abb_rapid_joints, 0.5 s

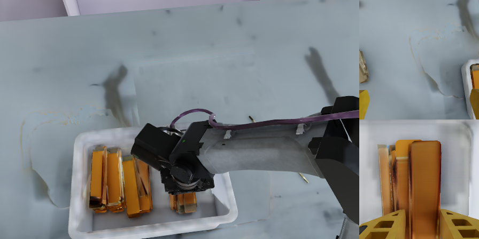R joints 60 105 65 -41 18 53, 218 -29 31, 35 -3 -94, 10 -99 6, 27. L joints 12 77 97 -84 7 12, 271 350 305, 47 -1 -88, -1 -100 0, 93. Camera -115 -2 703, 60 -2 -80, -2 -100 1
T_ROB_R: MoveAbsJ [60.4,105.0,64.9,-40.7,18.4,52.7], vmax, fine, tool0;
T_ROB_R: g_MoveTo 26.9;
T_ROB_L: MoveAbsJ [12.5,76.6,97.5,-84.0,6.5,11.6], vmax, fine, tool0;
T_ROB_L: g_MoveTo 93.0;

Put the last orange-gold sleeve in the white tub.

T_ROB_R: MoveAbsJ [60.7,103.8,64.4,-38.2,17.0,52.6], vmax, fine, tool0;
T_ROB_R: g_MoveTo 0.0;
